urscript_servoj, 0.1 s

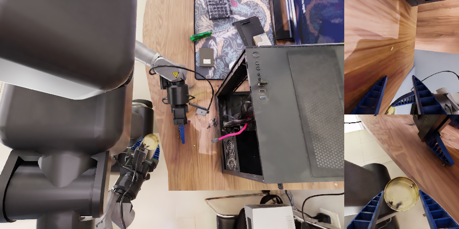R joints 5 -76 75 -121 122 15 43, 79 -112 5, 31 76 -57, 93 -38 -1, 68. L joints 3 18 -29 -107 -112 -58 -105, 219 -90 36, 9 -89 -44, 4 -44 90, 48. Camera 176 -172 812, 0 23 -97, 100 -2 0
servoj([0.0818, -1.3202, 1.3043, -2.1066, 2.1364, 0.2592, 0.7570]) # right
rq_move(85) # right
servoj([0.0520, 0.3070, -0.4988, -1.8686, -1.9605, -1.0099, -1.8395]) # left
rq_move(134) # left

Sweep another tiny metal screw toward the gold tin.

servoj([0.0539, -1.3349, 1.3297, -2.0934, 2.1542, 0.2793, 0.7863]) # right
rq_move(111) # right
servoj([0.0417, 0.2995, -0.4995, -1.8372, -1.9488, -1.0023, -1.8176]) # left
rq_move(131) # left
